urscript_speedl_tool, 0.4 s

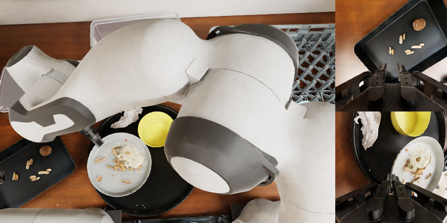R -207 791 219, 31 90 -31, 64 -44 -63, 4. L -475 775 107, 0 100 0, 100 0 0, 23. Camera 889, 0 93 37, 100 0 0

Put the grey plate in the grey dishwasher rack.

speedl(in_tool([0.025, -0.006, -0.035, 0.13, -0.19, -0.09]), a=5) # right
rq_move(255) # right
speedl(in_tool([0.000, 0.000, 0.000, 0.00, 0.00, 0.00]), a=5) # left
rq_move(186) # left
